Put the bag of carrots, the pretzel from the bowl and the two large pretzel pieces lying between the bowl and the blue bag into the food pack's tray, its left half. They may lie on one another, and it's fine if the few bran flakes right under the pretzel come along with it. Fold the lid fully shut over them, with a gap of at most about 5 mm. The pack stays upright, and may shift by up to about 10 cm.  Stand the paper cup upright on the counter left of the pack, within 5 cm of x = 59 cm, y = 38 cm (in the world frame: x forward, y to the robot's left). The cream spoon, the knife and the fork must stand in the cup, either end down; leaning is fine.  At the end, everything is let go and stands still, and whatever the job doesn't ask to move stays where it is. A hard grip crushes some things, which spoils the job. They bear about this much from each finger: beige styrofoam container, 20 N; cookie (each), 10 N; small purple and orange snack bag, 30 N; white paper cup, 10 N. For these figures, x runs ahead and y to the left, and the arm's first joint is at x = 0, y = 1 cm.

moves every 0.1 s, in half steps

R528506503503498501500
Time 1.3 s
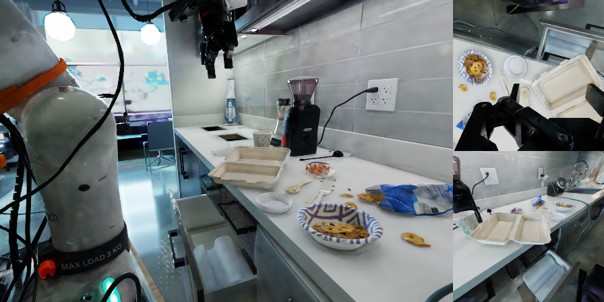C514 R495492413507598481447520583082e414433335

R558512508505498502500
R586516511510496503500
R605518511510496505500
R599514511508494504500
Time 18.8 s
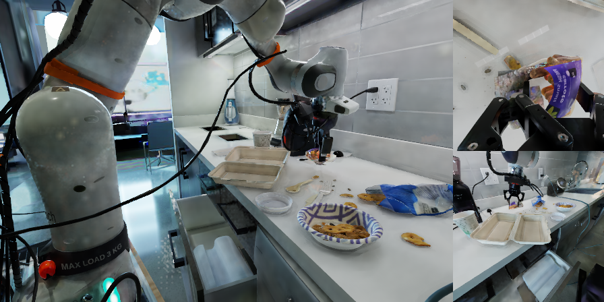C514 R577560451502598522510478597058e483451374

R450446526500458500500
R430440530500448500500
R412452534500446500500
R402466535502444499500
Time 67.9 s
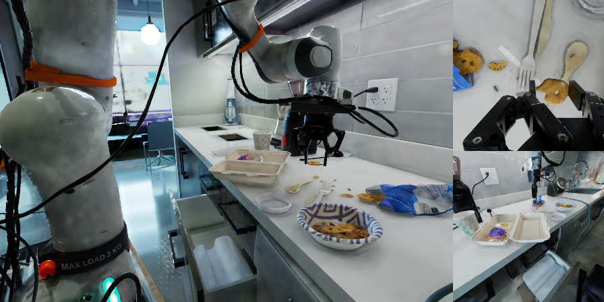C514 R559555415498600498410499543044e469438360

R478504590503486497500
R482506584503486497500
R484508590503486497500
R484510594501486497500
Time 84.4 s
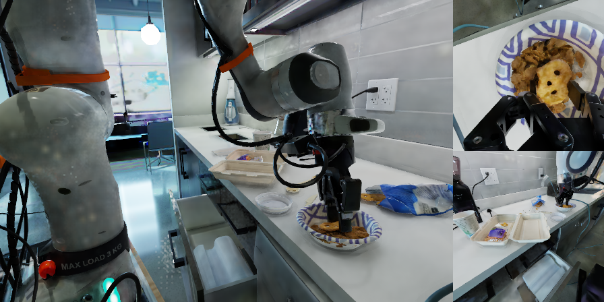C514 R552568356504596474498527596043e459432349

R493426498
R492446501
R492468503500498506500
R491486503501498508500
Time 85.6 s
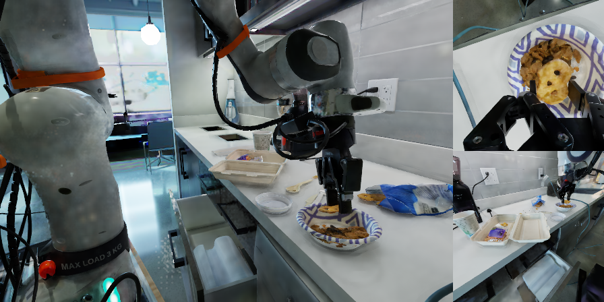C514 R551560356503596474497527596043e453431347

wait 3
R498484520500496500500
R497464541500490500500
R494460570500484500500
R492464587500480500500
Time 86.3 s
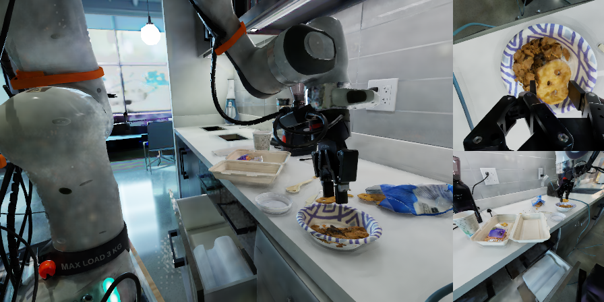C514 R551556362504596474492527596043e451431348

R490474582500482500500
R490488582500482500500
R490496584500484500500
R494500574498486501500
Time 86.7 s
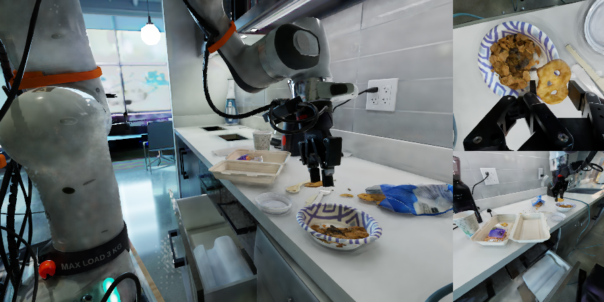C514 R549554375507596474483527595043e450430349

R494502580499486503500
R496504586499486503500
R500508580501488502500
R501510584500486500500
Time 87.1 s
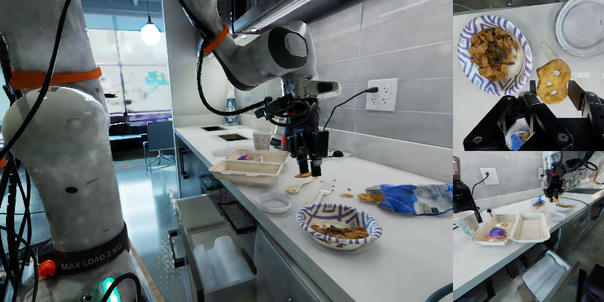C514 R547552387509596475475526593043e450431351

R501512589498486501500
R502512582498488501500
R502514586498488501500
R503514590498488501500
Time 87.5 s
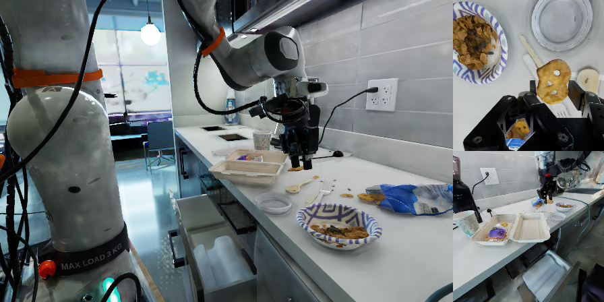C514 R545552399511596476466526590043e452431354

R504514581498490501500
R502514588498490501500
R504514592498490501500
R505514583498490501500
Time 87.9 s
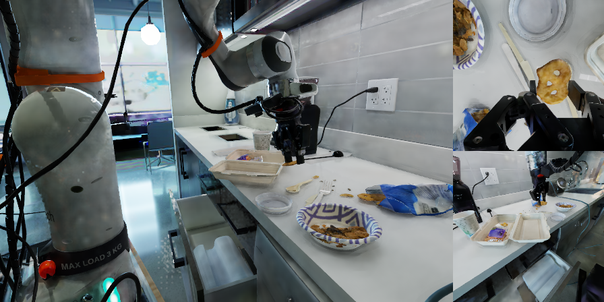C514 R544552411512597477459526587043e455433358

R504514587498490501500
R504514592498488501500
R505514583497490499500
R505514589497488499500
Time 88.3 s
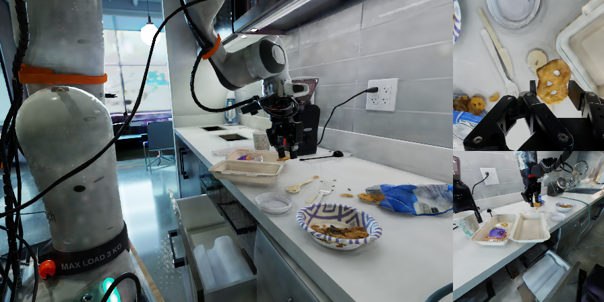C514 R542552424513597478452525584043e458434362

R506514591497488499500
R509514582497488499500
R511516587497488497500
R511516589497486497500
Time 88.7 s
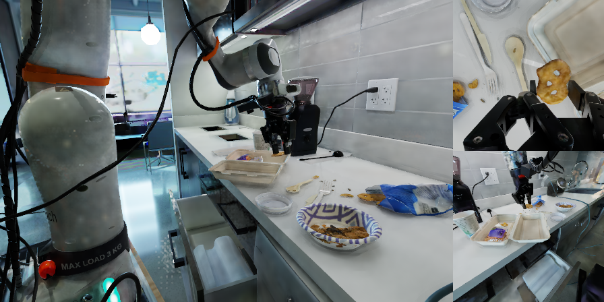C514 R541552436514597480447524581043e461436366

R513516582497486497500
R511516587495486498500
R512516591495484498500
R514516584494486496500
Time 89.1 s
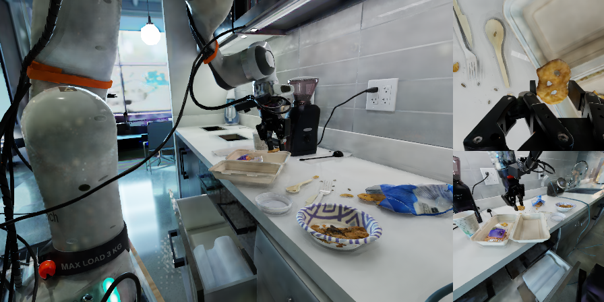C514 R539552448516597481441524577043e465439371

R513518588496484495500
R515518592497482497500
R514518584497484497500
R514532584495482498500
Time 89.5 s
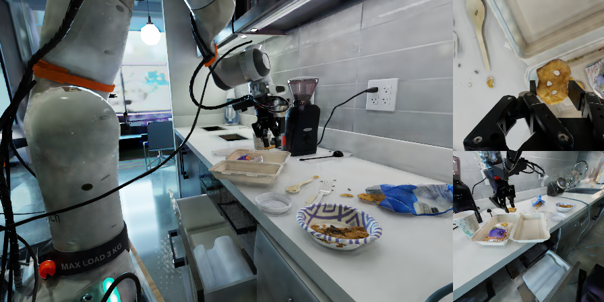C514 R538552460517597483435524572043e468443377

R516544579495482498500
R516550573495484498500
R517560556497490497500
R519560538496494495500
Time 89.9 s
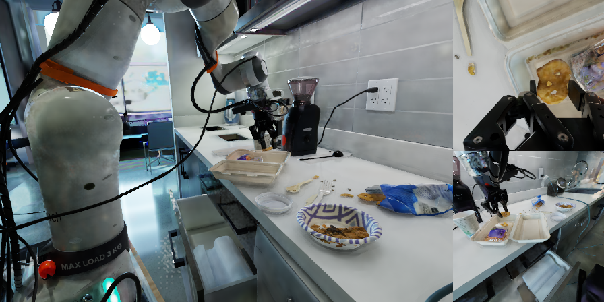C514 R537557469518597484430524567043e471448382

R519558525496496495500
R520552521498498494500
R520544521500500494500
R521540518500500494500
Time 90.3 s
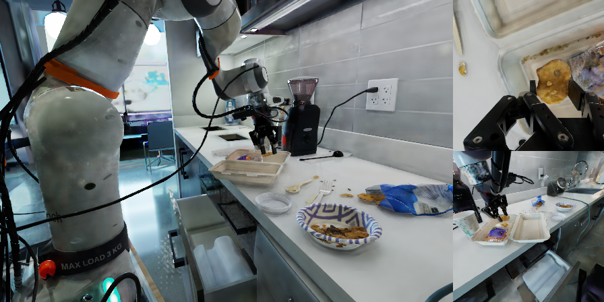C514 R537562471517597482429525566043e473451385

R520538516502500493500
R520540514502500493500
R520540514501500491500
R520538514501500491500
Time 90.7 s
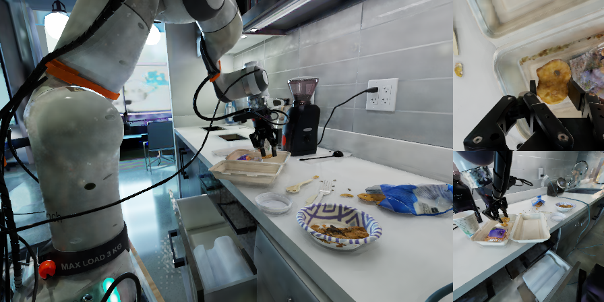C514 R537564471517597481429525565043e474452386

R520532514503502490500
R520528516503502490500
R520524516503502490500
R520522514503502490500
